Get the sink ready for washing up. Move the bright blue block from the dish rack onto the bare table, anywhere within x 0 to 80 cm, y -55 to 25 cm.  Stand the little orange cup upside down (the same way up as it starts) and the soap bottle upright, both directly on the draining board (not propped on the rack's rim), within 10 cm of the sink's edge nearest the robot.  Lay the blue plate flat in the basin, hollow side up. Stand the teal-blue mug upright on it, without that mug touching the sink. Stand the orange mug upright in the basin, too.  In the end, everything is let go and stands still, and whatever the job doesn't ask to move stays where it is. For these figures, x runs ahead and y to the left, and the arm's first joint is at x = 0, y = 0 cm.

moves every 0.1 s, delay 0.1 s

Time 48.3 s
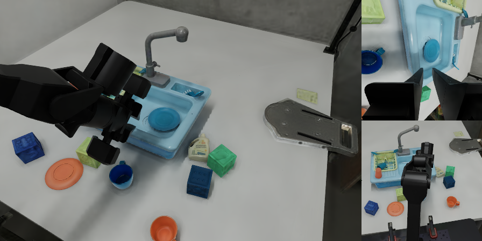C548 R473606345523579557546440565015

R496521487506517517500
R495522485507520519500
R494523483507521520500
R493523481507522521500
R492522481507523522500
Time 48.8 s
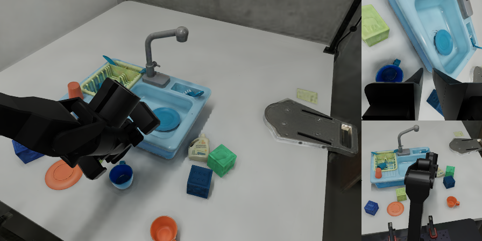C548 R471617337518579558582455537015

R490522481506523523500
R489521482506522522500
R489518483506520520500
R490515484505519518500
R492512486504517516500
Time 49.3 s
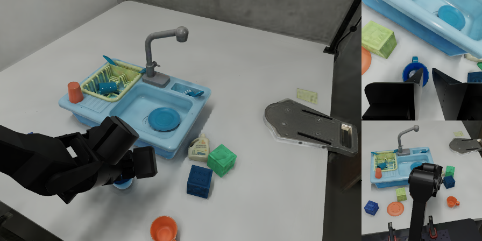C548 R466626328512579560599486499015

R493511488503514514500
R494507491502510510500
R496505495501506506500
R499501498501502502500
hold
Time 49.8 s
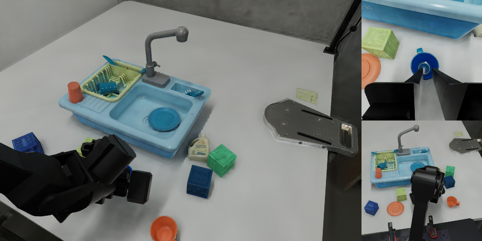C548 R463629325509579561598502483015

hold
hold
hold
R500500500500500500540
R499500500500500500540
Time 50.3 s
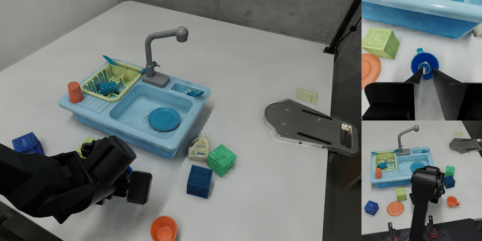C548 R463629324509579561599502483023

R500500500500500500540
R500500500500500500528
R501500501500500500515
R500500500
hold
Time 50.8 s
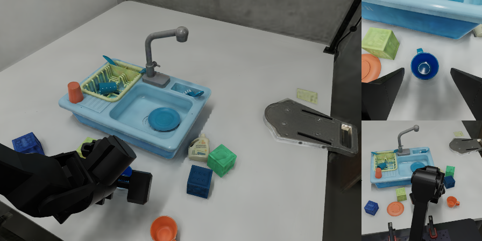C548 R463629325509579561599502483080

hold
hold
R500503503
R500505505
R501506505
